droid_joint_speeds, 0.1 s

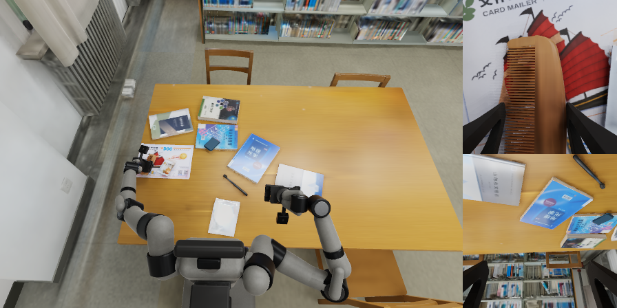R joints 47 77 109 -140 20 -67 -90, 283 -255 346, 57 0 -82, 3 100 2, 89. L joints -33 37 -20 -51 23 31 -32, 566 427 24, 52 -14 -84, -26 -97 0, 56. Camera -117 -45 1287, 52 -1 -85, 2 -100 2

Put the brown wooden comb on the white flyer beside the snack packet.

[0.00, 0.00, 0.00, 0.00, 0.00, 0.00, 0.00, 0.01, 0.02, -0.02, 0.00, 0.02, -0.01, -0.03, 0.01, 0.44]
